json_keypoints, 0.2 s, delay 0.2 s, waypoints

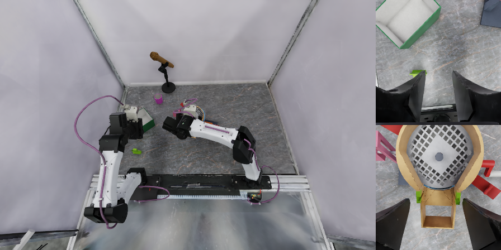R 279 27 179, 77 -21 -60, -24 -97 3, 83. L 216 296 236, 71 -6 -70, -9 -100 -1, 39. Camera -173 0 971, 50 5 -87, 1 -100 -5
{"right": {"points": [186.3, 52.0, 251.1, 290.9, 77.2, 177.2, 266.5, -22.5, 180.1]}, "left": {"points": [130.6, 304.0, 320.2, 213.3, 266.8, 236.1, 218.8, 326.0, 236.5]}}

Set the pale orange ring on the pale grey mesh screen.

{"right": {"points": [174.7, 22.1, 292.6, 266.6, 36.0, 210.7, 249.0, -22.3, 203.9]}, "left": {"points": [130.2, 302.8, 320.3, 213.2, 265.9, 236.2, 218.1, 326.0, 236.3]}}
